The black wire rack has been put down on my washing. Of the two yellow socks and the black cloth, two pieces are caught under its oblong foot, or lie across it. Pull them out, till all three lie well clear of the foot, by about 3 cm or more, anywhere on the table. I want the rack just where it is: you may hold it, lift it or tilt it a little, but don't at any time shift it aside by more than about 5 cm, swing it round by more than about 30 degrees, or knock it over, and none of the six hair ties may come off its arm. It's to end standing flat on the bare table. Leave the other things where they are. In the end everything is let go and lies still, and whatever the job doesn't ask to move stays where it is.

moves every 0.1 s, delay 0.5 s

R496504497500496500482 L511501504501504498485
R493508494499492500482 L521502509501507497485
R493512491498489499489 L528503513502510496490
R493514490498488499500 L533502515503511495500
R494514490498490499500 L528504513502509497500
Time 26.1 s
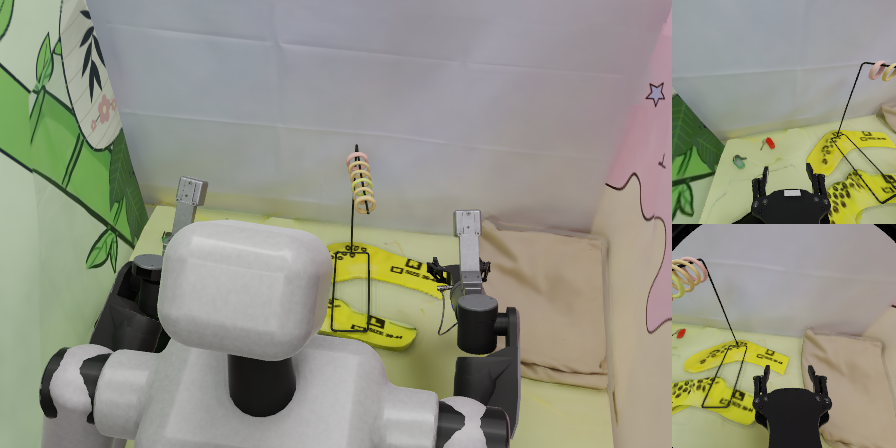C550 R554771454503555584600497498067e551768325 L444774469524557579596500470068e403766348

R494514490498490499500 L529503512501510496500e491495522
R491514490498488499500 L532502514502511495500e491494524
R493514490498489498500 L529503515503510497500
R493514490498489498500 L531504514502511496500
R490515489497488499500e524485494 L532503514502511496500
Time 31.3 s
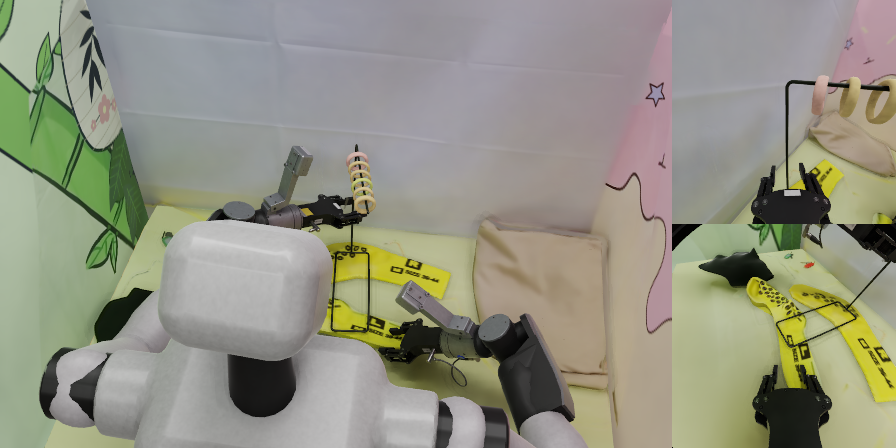C550 R524809434433565537548500588021e581752332 L510782498583531547553485416024e419755394

R500500500500500500492
L499494499501500499497
L498490498
L497489499501500499497
L498492501
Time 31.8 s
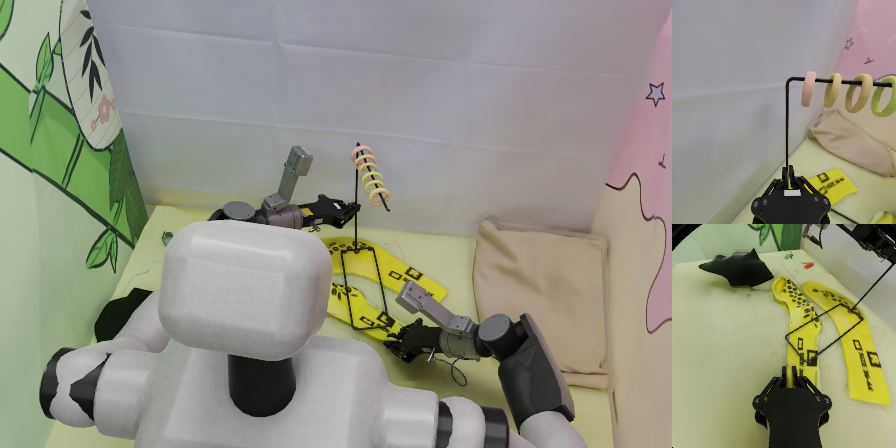C550 R524809434433565537548500588009e581752332 L510782498583531547553485416004e419755394

L498493500501500499497
L498492500
L497491500501500498497
L498491500
L498493500
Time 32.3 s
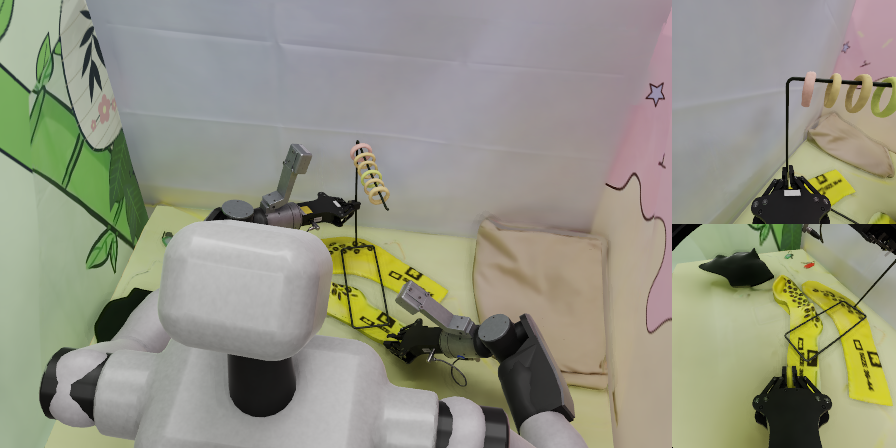C550 R524809434433565537548500588009e581752332 L510779497583529547552486416004e418756393

L498495500
L498498501
hold
hold
hold
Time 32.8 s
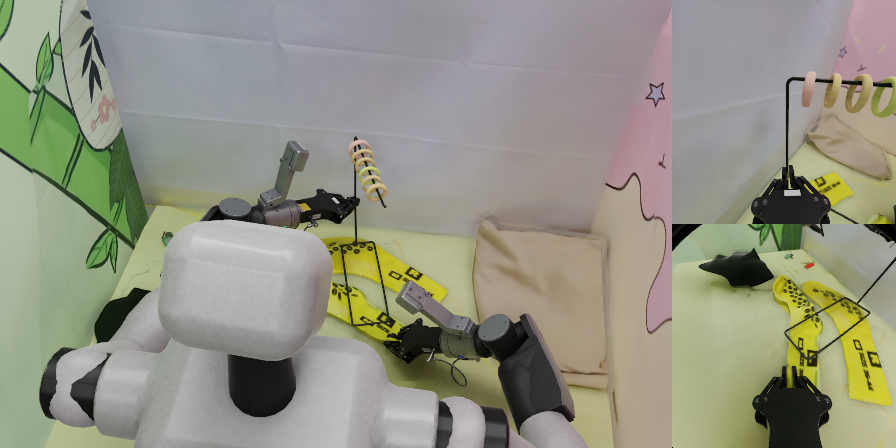C550 R524809434433565537548500588009e581752332 L510776497584527547552486415004e417756393

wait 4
R499497488 L498500499501504499497
R498494476 L496501498500509499497
R498498464 L494503500499509501497
R498501460 L495501501500507501497
R498503463 L497501500500506500497
R497503463 L498502500500503500497
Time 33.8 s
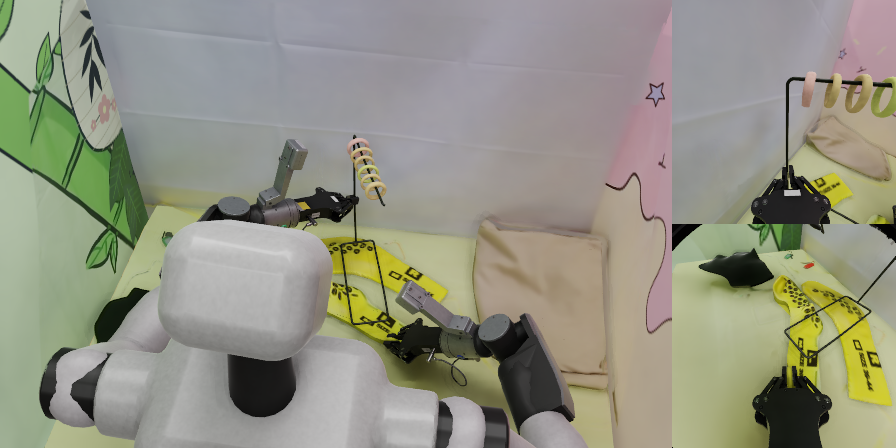C550 R524808434433564537548499588009e582751329 L509775496586526545549486414004e416755394

R497502461
R497502462
R497503464
R497502467
R497502471
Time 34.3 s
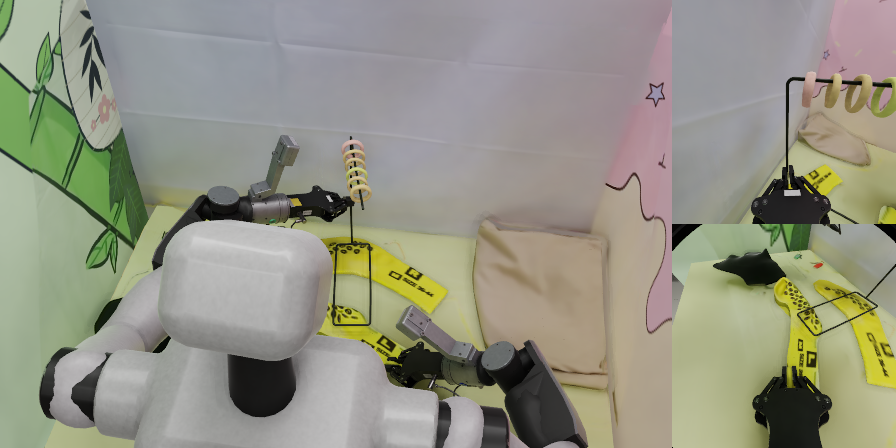C550 R523808418433564538548499588009e585745317 L507776496590526534539485409004e415752398

R497501476
R498501483
R498501487
R499500489
R498500489
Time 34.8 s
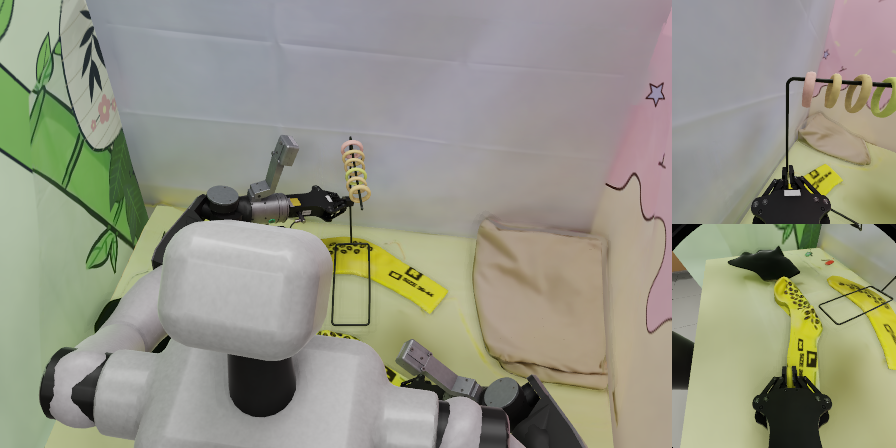C550 R522808402433564537548499588009e587738305 L507776496590526534539485409004e415752398

R498500490
R498500490
R499500490
R499500491
R499500494
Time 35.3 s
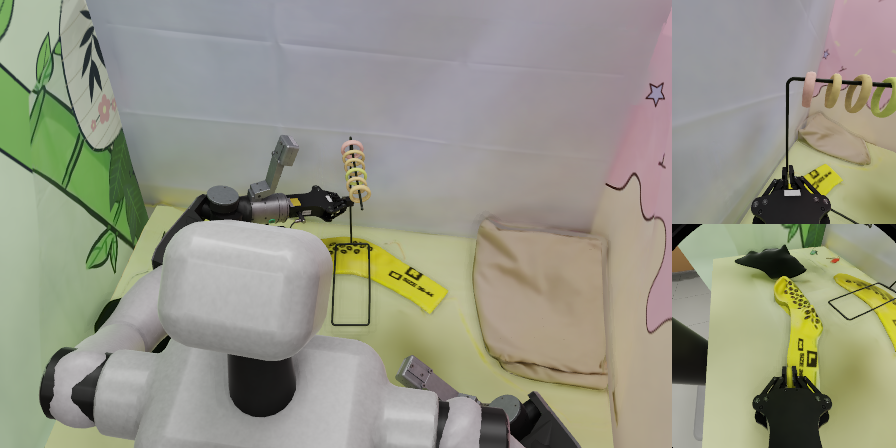C550 R522808396433565537548499588009e587733301 L507776496590526534539486409004e415752398

R499500497
R499500498
R499499499
hold
hold
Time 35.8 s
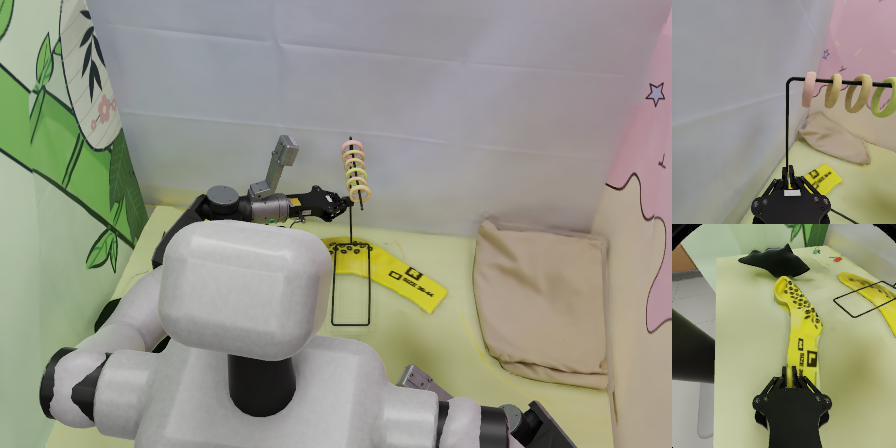C550 R522809393433565537548500588009e587731298 L507776496590526534539486409004e415751398

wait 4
R500497500500500500540
R500494500500500500540
R501483505500500500536
R502474510500500500516
R505472523
R509475533500501499500
R512484541501502499500
R511494540501502499500
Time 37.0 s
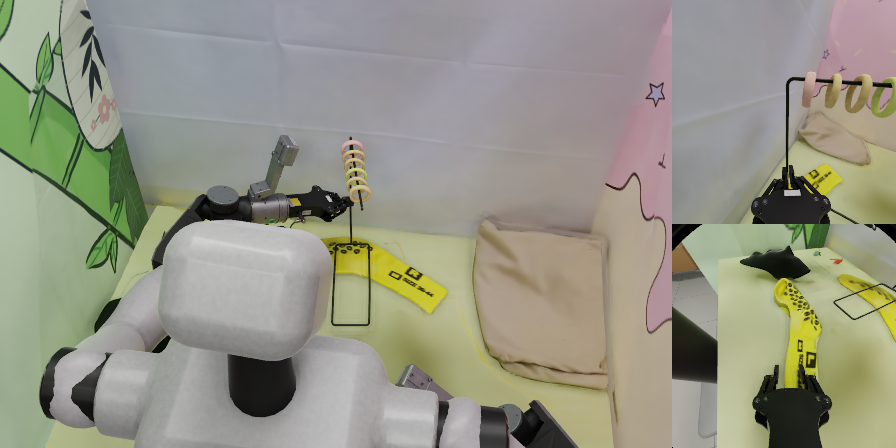C550 R521805393433564537548500588048e588731299 L507776496590526534539486409004e415751398

R510500534
R510500535501502499500
R511501537501503499500
R509500534501503500500
R509500534
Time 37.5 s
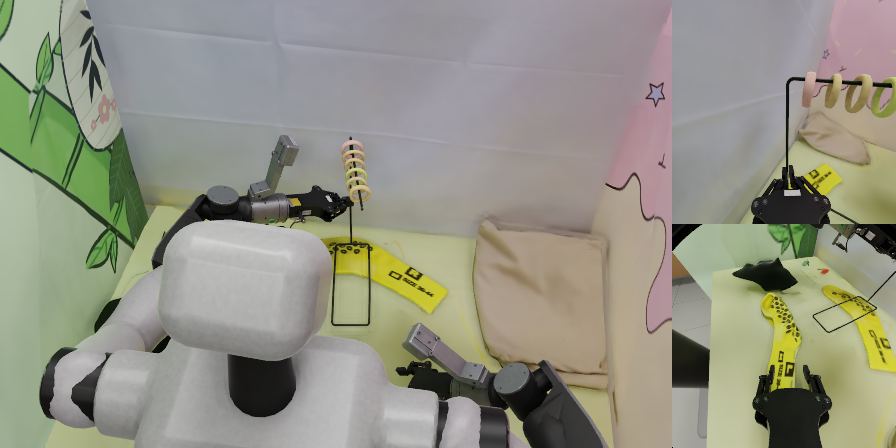C550 R525796407434565537550501587052e591733307 L507776496590526534539486409004e415751398

R510502536500502500500
R509501534500503499500
R508500534
R509501536500502500500
R509501534
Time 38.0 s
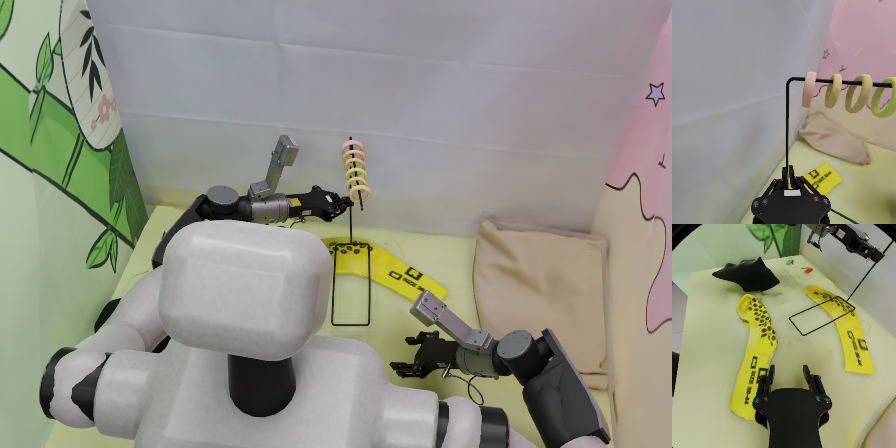C550 R530797423436565540553500585052e590740319 L507776496590526534539486409004e415751398

R508500534500503500500
R509501536500503500500
R508500533
R506502534501502500500
R505504535500502499500
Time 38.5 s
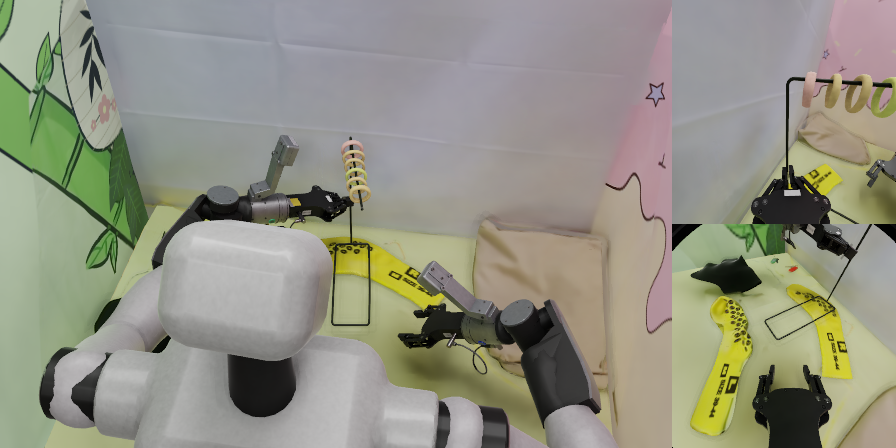C550 R535798439438566542556500583052e587746332 L507776496590526534539486409004e415751398

R503504530500502500500
R497506523
R492512515
R490512511
R492510509
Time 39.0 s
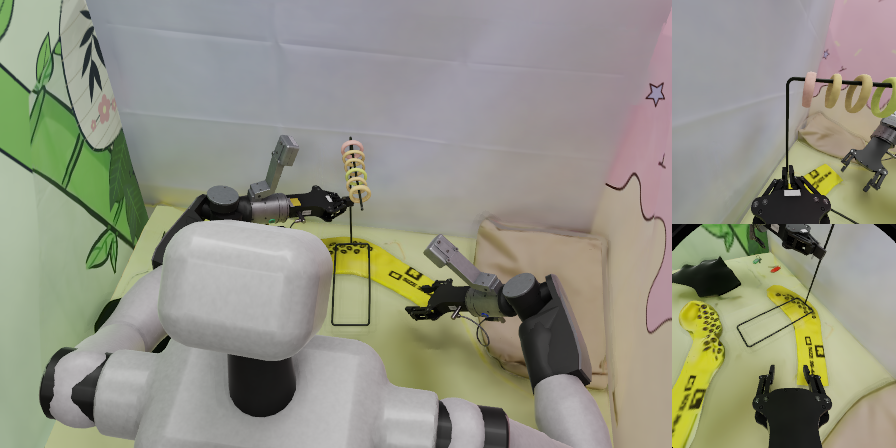C550 R539801455440567544559500581052e584749345 L507776496590526534539486409004e415751398

R495505506
R497506503
R498507503
R497508502
R497507502
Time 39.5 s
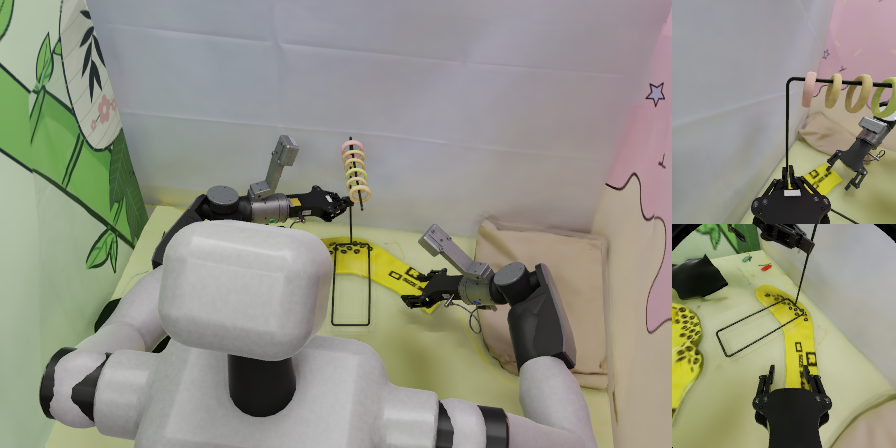C550 R537805463441567545560500580052e579751353 L507776496590526534539486409004e415751398

R498507501
R498507501
R498504501
R498501501
hold
